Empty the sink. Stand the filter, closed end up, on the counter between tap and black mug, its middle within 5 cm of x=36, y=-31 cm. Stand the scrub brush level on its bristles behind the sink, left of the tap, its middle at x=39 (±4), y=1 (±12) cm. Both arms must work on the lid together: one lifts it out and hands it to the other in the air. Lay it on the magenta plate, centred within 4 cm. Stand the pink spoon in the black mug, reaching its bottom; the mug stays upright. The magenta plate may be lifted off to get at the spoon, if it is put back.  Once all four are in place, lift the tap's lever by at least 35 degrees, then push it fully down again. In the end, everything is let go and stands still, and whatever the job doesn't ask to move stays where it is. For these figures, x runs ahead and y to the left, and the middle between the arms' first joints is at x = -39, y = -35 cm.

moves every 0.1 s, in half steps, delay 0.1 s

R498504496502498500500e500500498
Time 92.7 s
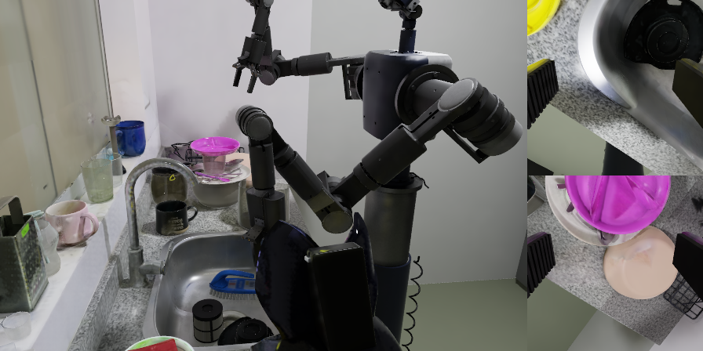C520 R473561655472596498432481571075e500549695 L501633454508600502426505567074e539608480

R493512489506494501500e499502494
R489526475510486499500e496506483
R485540458516478498500e495508475
R482554448523472496500e492508467
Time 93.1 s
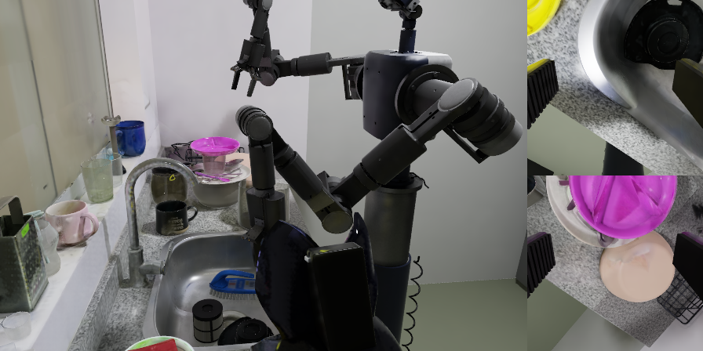C520 R472565650473596502425478563075e499550692 L501633454508600502426505567074e539608480

R480564441528466497500e492510461
R483574436532460498500e491510455
R483586434536454498500e491512451
R483592438539450496500e493510451
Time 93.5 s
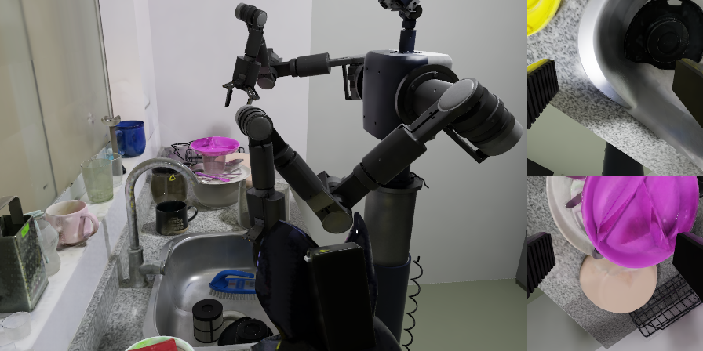C520 R468580637473595515410469532075e497552684 L501633454508600502426505567074e539608480

R484596442542448499500e494508449
R486596448544448501500e496508447
R485596454546444499500e498506447
R482590462548444501500e498504449
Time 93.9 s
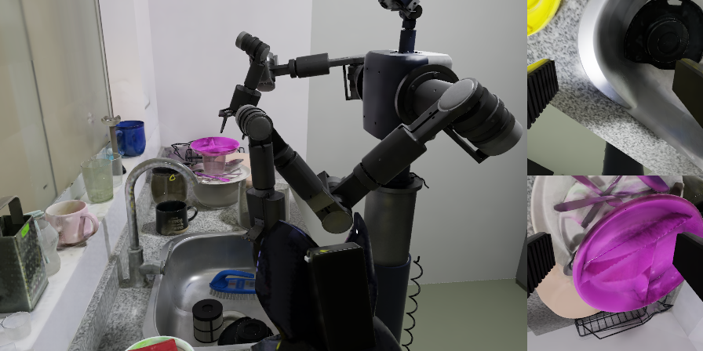C520 R464600624464588531407468482075e496554673 L501633454508600502426505567074e539608480

R481582472546446503500e499502452
R480572478544450503500e501500456
R478560481544454503500e501498458
R477550485540458502500e502498462
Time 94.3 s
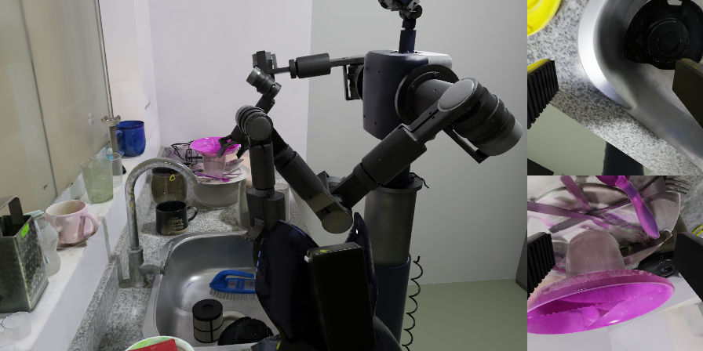C520 R460617618449575541424482438075e496554663 L501633454508600502426505567074e539608480

R477540489534462504500e501498470
R481530494528470505500e500496478
R484520496520480504500e502496482
R490510499512488501500e501498490
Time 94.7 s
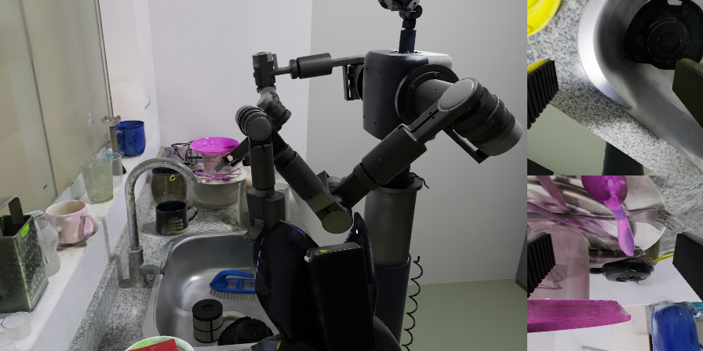C520 R456625615436564543443498418075e496554657 L501633454508600502426505567074e539608480

R494502501e500500498
R496500504
R498500504
hold
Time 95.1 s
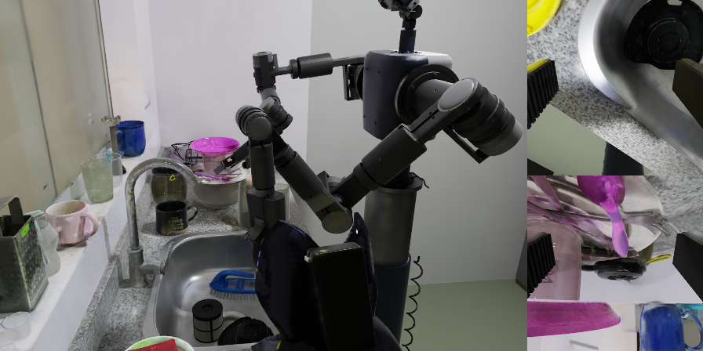C520 R455626615434562543447502415075e496553655 L501633454508600502426505567074e539608480

R498498502
R491500505500502502460
R487502507500502502460
R487504507500500500461
R489504507500500500480
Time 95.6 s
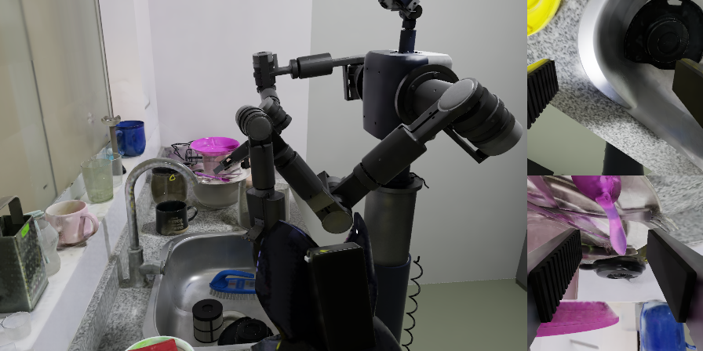C520 R454626615434562543446501416036e496553656 L501633454508600502426505567074e539608480

R491502507
R491502507
R491504507
R493504505
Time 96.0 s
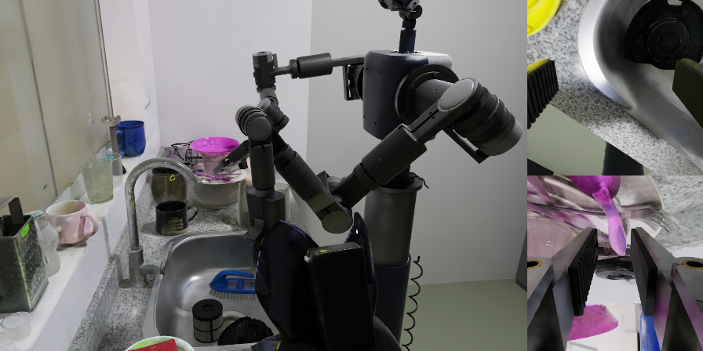C520 R452627616434562543446501416023e496553657 L501633454508600502426505567074e539608480

R493502505
R493502505
R496502504
R496502504
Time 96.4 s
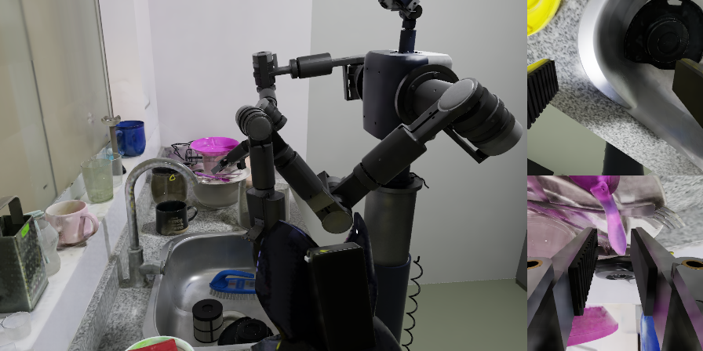C520 R450627617434562543446501416023e496553658 L501633454508600502426505567074e539608480

R496502504
R498502504
R498502504
R496502504
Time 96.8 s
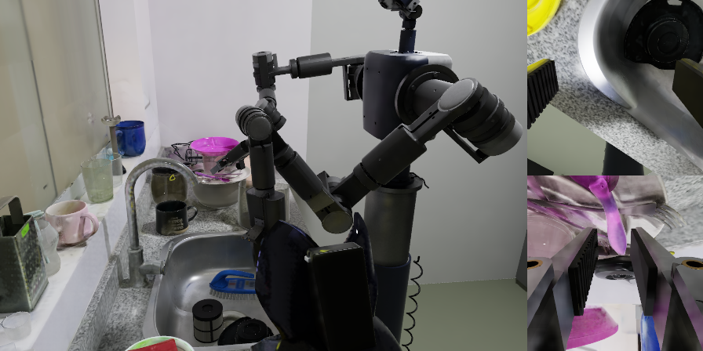C520 R449628617434561543446501416023e496553658 L501633454508600502426505567074e539608480

R496502504
R496502504
R498504504
R498504504
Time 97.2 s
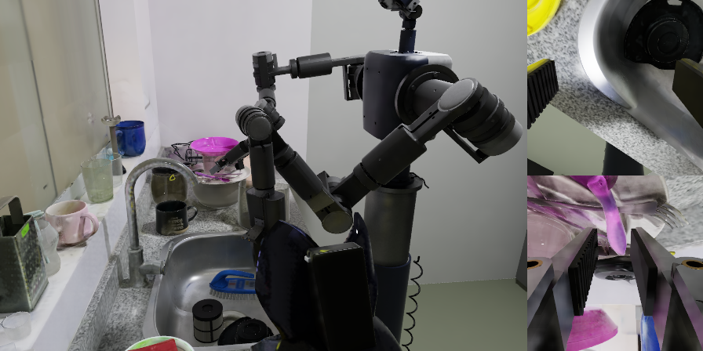C520 R448628618434561543446501416023e496554659 L501633454508600502426505567074e539608480

R496502504
R496502504
hold
hold
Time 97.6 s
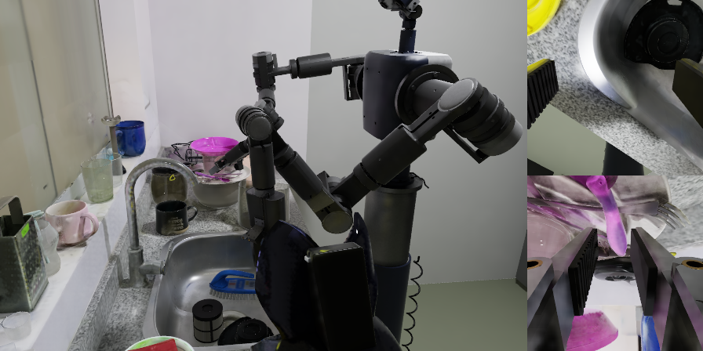C520 R448628618434561543446501416023e496554659 L501633454508600502426505567074e539608480

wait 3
R500502500
R498504502
R498504502
R498504502
R496504502
